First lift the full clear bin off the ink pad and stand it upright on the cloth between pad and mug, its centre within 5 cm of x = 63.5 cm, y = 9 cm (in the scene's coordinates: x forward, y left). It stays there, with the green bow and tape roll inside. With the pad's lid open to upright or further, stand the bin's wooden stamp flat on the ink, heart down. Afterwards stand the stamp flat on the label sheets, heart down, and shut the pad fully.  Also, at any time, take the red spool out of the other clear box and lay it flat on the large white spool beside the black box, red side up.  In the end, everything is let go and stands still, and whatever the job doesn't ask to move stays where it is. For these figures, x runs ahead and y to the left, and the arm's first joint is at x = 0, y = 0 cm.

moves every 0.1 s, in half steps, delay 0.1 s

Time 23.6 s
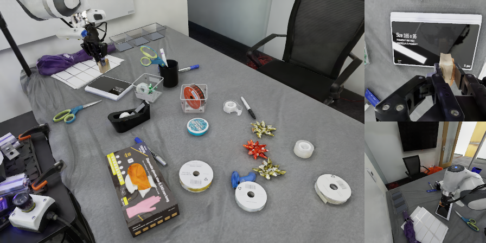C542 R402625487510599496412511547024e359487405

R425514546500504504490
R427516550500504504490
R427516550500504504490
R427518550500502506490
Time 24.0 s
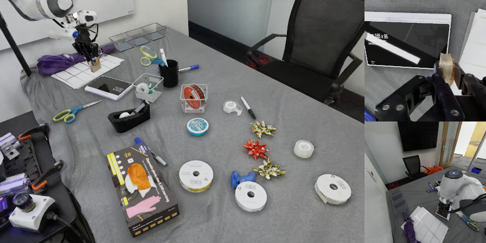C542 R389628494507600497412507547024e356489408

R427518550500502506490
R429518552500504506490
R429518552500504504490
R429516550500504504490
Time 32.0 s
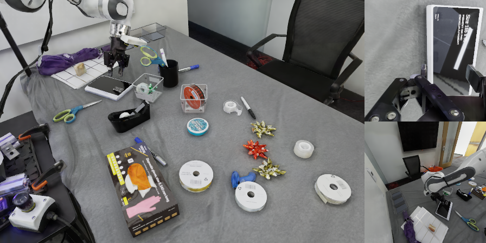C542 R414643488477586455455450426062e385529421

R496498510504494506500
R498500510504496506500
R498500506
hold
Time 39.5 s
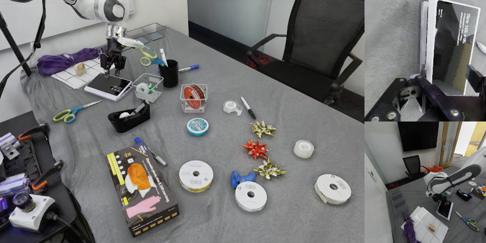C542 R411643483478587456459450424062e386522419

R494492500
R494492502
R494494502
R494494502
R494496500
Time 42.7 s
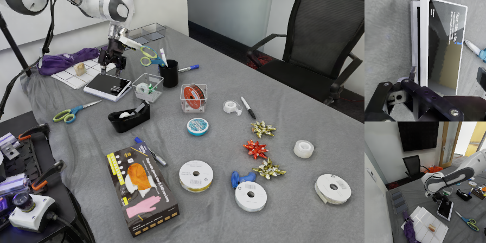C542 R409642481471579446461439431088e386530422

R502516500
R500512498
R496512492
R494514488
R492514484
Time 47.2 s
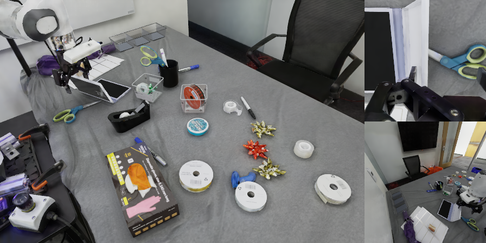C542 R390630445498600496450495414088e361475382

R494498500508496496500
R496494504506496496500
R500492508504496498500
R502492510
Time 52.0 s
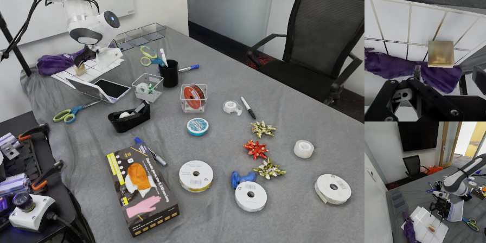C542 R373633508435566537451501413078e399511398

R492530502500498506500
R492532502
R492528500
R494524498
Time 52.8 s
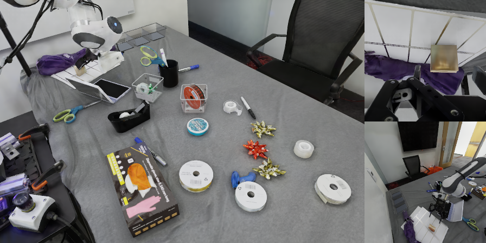C542 R373636509433564538451501413078e401515399

R494516494
R496514496
R500510498
R502504498
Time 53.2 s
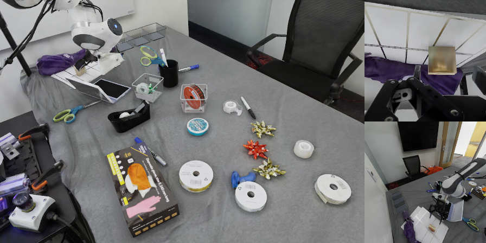C542 R372638509433564537452500412078e401515400

hold
hold
hold
hold
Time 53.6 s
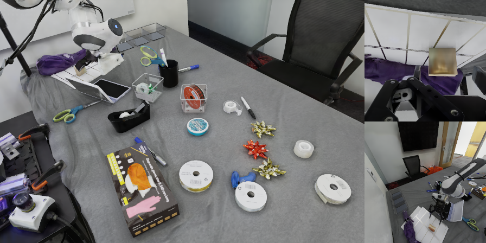C542 R372638509433564537452500412078e401516400

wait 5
R488510506
R478520511
R470526515
R474526515
R480528520
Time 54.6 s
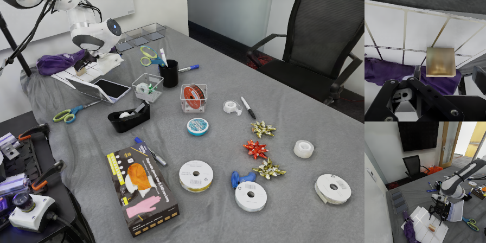C542 R369639509432564535454499411078e400516401

R486528522
R489526524502506500500
R489526524502506500500
R489526524502506500500
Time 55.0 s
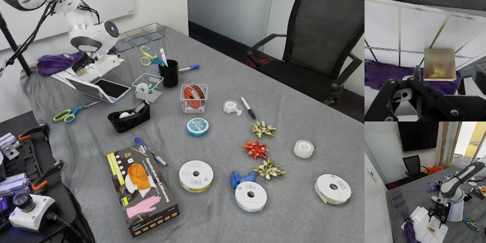C542 R366642510432564534454499411078e399518403

R489524524502506500500
R489524526502506500500
R493520524
R498516520
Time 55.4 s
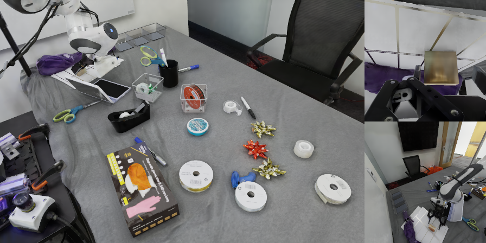C542 R364644511432564534454499411078e399520404

R500514518
R502512516
R502510516
R502510514
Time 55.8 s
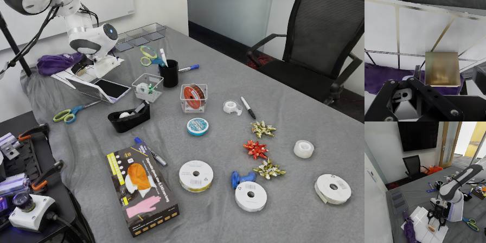C542 R364644512432564535454499411078e399521405

R500510512
R498506510
R498502508
R498496506
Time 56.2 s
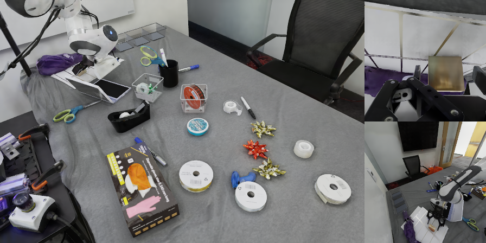C542 R364646513433565536453500412078e400522406

R500494504
R500494500
R500496498
R500498496
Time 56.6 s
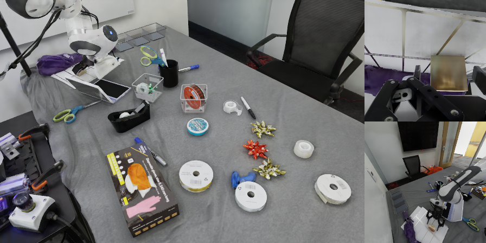C542 R364646514433564537452500412078e400523406

R500498496
R500498496
R500498496
R500498496
R500498496
R498498496
R498498496
R496498496500500500460
R496498496500500500460
R498498498500500500460
R500498498500500500460
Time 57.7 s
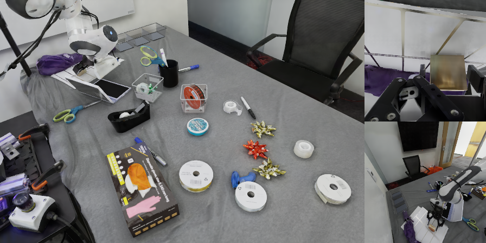C542 R364646514432564537452500412060e400522405

R502500500500500500460
R502500500500500498460
R500500500500500498460
R500500500500500498460
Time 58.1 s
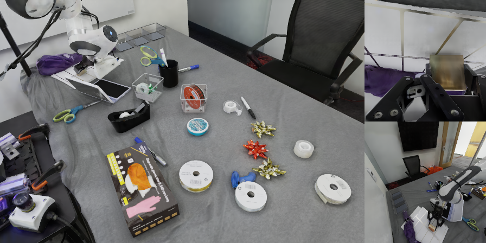C542 R364646514432564537452500412050e400522405

hold
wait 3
R502476498494500490490
R504454496488500482490
R514448484481498470490
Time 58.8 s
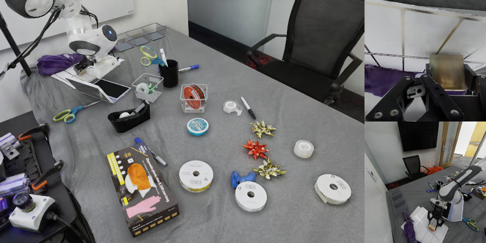C542 R364645514434565537451500413050e399521406

R525450473475498457490
R539468457469496447490
R547480449467498445490
R551488445467498443490
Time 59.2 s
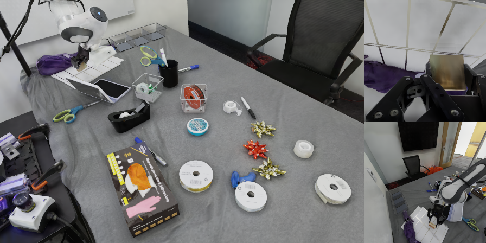C542 R367639512446579530451500413050e389509407

R553494445467498445490
R553496445469498445490
R551498447469500447490
R551500447469500447490
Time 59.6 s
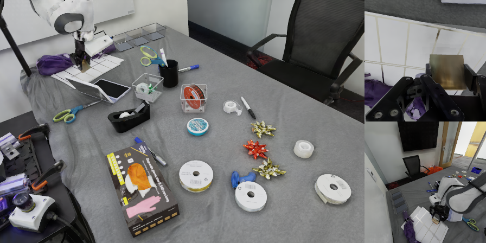C542 R375637505469594517451500413050e375498410

R551502447469500447490
R551504447469500447490
R551506445469500447490
R551508443467500449490
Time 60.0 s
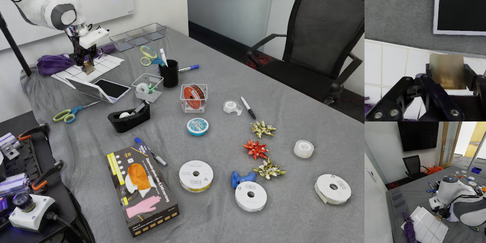C542 R382637499494600504451501413050e362494412

R553510443467500449490
R557512445467500447490
R559514447467500447490
R561518449467500445490
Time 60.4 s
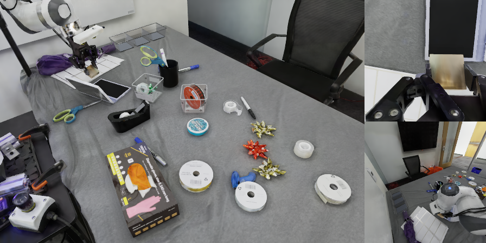C542 R388637491518598490451500413050e353494414

R563524453467500445490
R565526461467500445490
R565526471471498447490
R560522483475498453490
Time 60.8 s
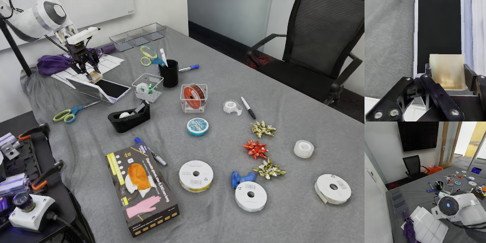C542 R394639482539589476450499414050e345496418

R550526497483498466490
R540526505489498474490
R536526511490498480490
R534522509492496482490
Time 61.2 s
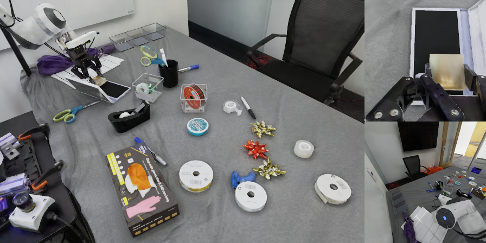C542 R397643480549582470449499414050e341501422

R530522511492496484490
R528522511492496484490
R526522511492496484490
R526516511494496484490
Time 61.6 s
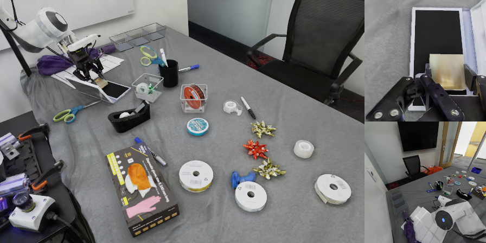C542 R398646479550581469449499414050e341504424

R524512511494496486490
R524506513494496486490
R524504513496496488490
R524504511494496488490
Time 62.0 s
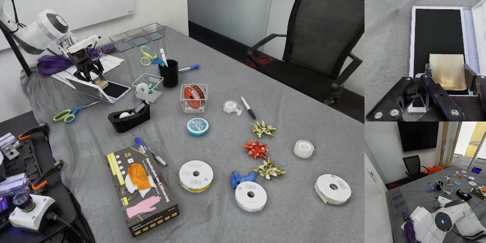C542 R399647479551580469449499414050e340505425

R522504510494496488490
R518506508496498490490
R512506508498498492490
R506504504
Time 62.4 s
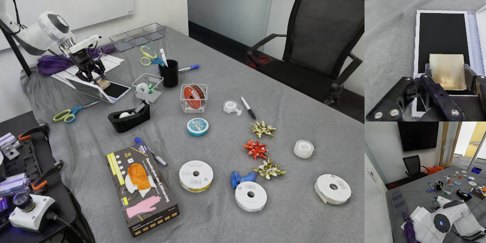C542 R401647480555577468450500413050e340507426

R502504500
hold
hold
hold
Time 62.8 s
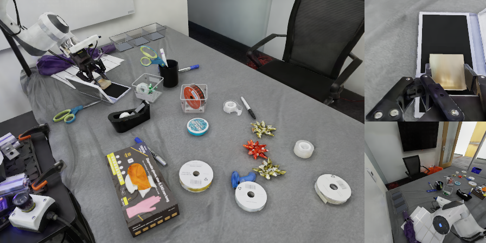C542 R402647481556576468451500413050e339508426

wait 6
R500504498500500502518
R500504498500500502518
R500504498500500502518
R500500500500500502512
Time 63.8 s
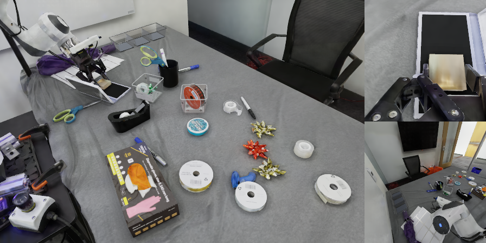C542 R402648480556576468451500413061e339508426

R498492504
R496488508
R496488508
R496488506
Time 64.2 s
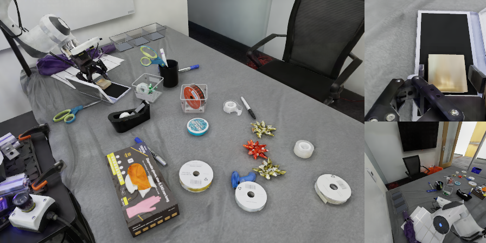C542 R402649480556576468451500413068e340509427

R496490502
R496492498
R496494496
R496498494
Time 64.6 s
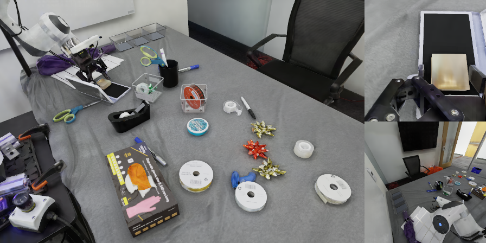C542 R402648481556577469451501413068e340508427

R496500492504500510500
R496502490508500520500
R496502492515500532500
R496502490521502540500
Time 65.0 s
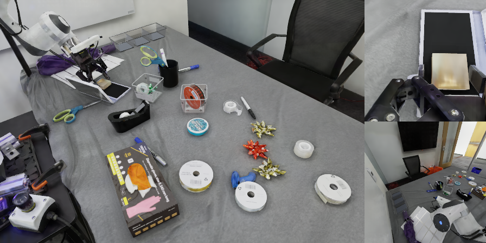C542 R402648482553579470451500413068e342507426

R496500490525502545500
R492500488525502547500
R488500490525500547500
R484502492525500547500
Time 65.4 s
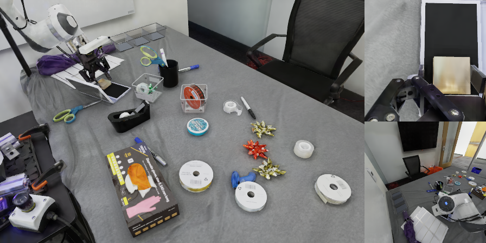C542 R403648481536591480450500413068e352501421

R484504494527500545500
R484506494527500545500
R486506494525500541500
R488506494523500539500
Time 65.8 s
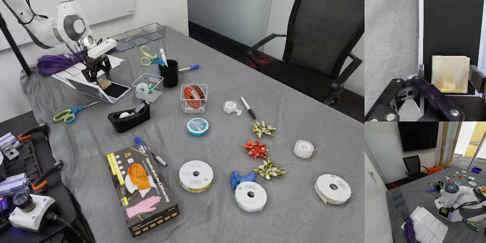C542 R402649481514599492450500413068e364498415

R490504494515500526500
R490504496510500516500
R488506496506500506500
R484506500
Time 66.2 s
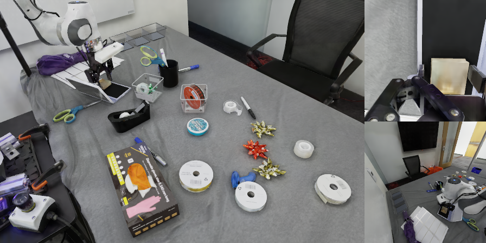C542 R402649481501600499451499413068e373497410

R486506498
R490506496
R494504496
R498504496
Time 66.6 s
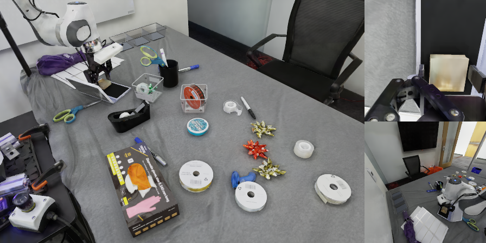C542 R401649481500600500451500413068e373497410

hold
hold
hold
R504498500
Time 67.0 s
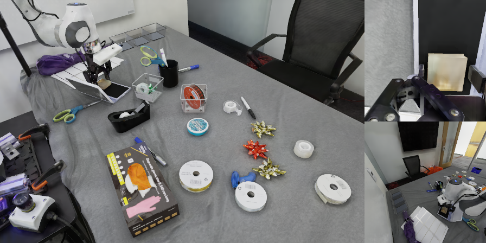C542 R400649481500600500450500413068e373497410

hold
hold
hold
hold
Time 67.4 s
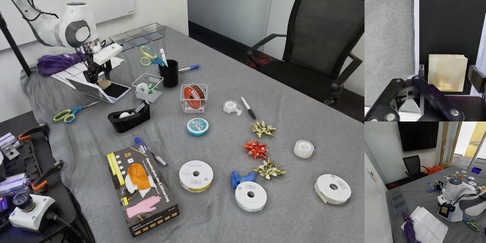C542 R401649481500600500450500413068e372497410

hold
R500502500498500500460
R500502500498500500460
R500502500498500500460
R500502500498500502460
